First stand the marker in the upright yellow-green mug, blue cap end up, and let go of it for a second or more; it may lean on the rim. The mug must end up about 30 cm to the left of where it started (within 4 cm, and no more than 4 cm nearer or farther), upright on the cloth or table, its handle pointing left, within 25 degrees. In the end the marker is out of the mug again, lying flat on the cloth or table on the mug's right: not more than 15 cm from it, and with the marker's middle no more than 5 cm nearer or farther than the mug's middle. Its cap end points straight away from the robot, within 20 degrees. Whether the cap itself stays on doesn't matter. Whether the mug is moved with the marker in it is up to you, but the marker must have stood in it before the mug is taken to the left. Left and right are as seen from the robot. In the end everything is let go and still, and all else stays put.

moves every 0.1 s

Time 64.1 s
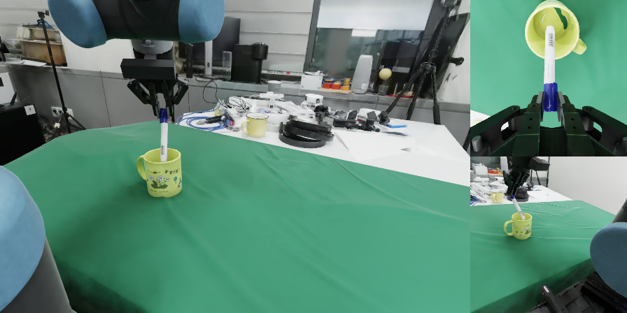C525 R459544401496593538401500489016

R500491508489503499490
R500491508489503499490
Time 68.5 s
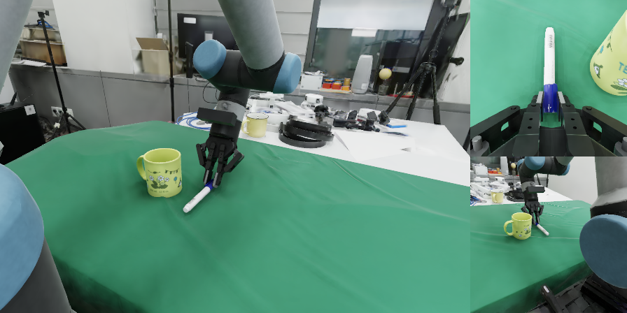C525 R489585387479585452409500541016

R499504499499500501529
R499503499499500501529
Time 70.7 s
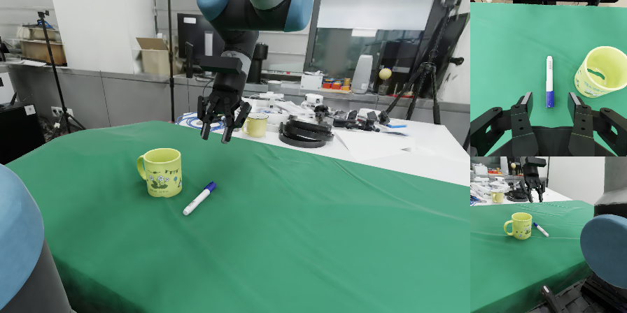C525 R490556390478585451409500541045

hold
hold
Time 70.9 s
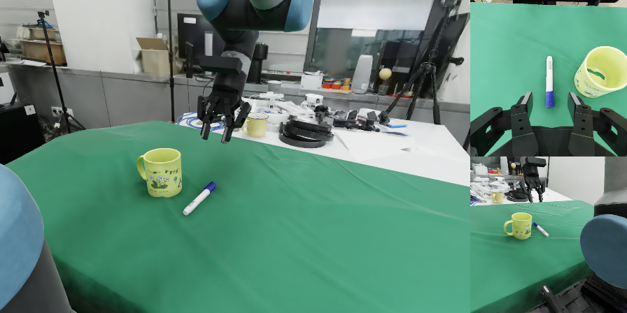C525 R490556390478585451409500541045

hold
hold
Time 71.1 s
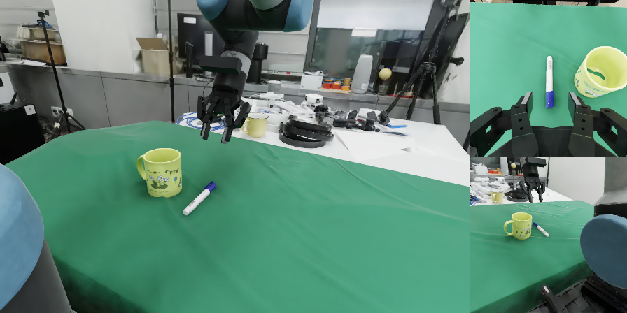C525 R490556390478585451409500541045

hold
hold
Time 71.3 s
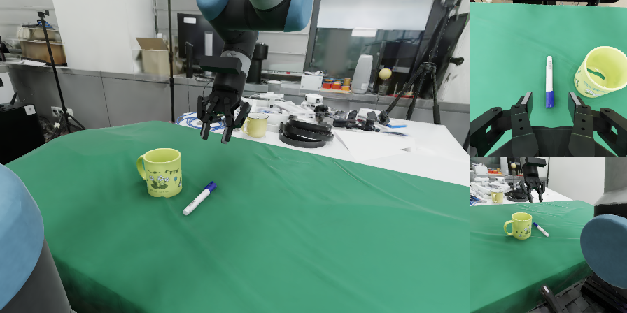C525 R490556391478585451409500541045

hold
hold
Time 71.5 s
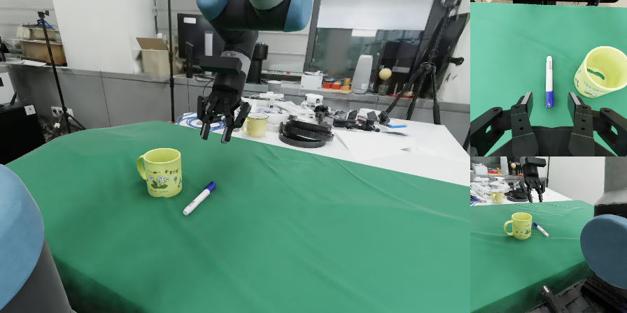C525 R490556391478585451409500541045

hold
hold
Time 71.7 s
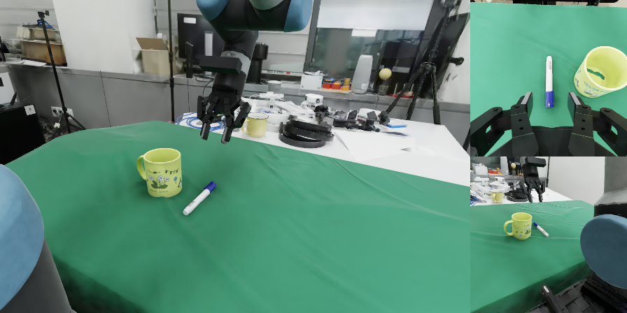C525 R490556391478585451409500541045

done
